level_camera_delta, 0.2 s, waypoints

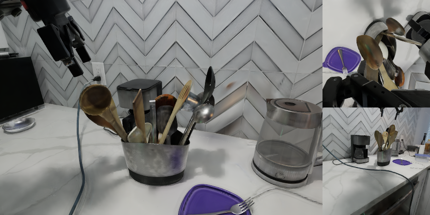R -182 70 426, 27 94 20, -14 -16 98, 87. Camera 436, -1 38 93, 100 2 0

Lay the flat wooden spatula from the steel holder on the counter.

R540499485505516490500
